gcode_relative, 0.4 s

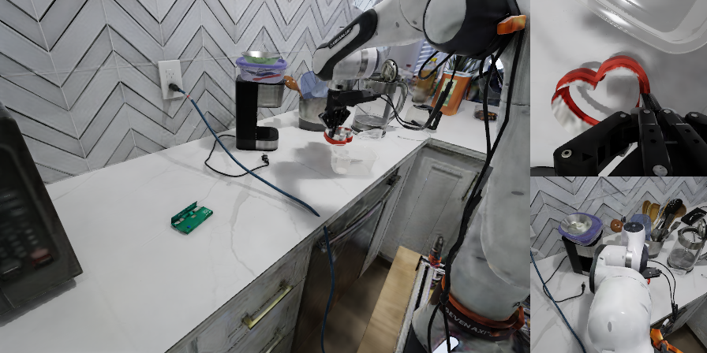R 488 -376 86, -1 -6 -100, 44 90 -6, 3. Camera 150 513 458, 49 -69 -53, -80 -60 5

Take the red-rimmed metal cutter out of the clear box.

G91 G1 X0.9 Y-0.5 Z-18.5 A-0.5 B0.1 C0.1 S0.0
